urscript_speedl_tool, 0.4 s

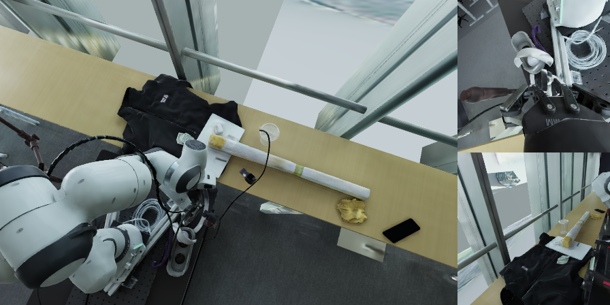R -162 1035 37, -18 80 -58, -74 28 61, 44. Camera 1270, 0 96 26, 100 0 0

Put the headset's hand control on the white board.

speedl(in_tool([-0.002, 0.000, 0.061, 0.00, 0.03, 0.03]), a=5)
rq_move(126)
